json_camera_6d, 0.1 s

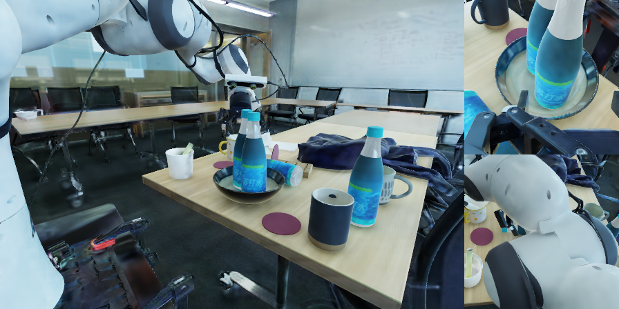R 30 -56 744, 1 83 -56, -100 -4 -7, 90. Camera 325, 0 -95 -30
{"arm": {"position": [0.030, -0.056, 0.744], "rotation": [0.082, -0.557, -0.827, -0.997, -0.038, -0.073], "gripper": 0.090}}

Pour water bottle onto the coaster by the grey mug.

{"arm": {"position": [0.035, -0.057, 0.731], "rotation": [0.052, -0.569, -0.820, -0.998, -0.009, -0.057], "gripper": 0.090}}
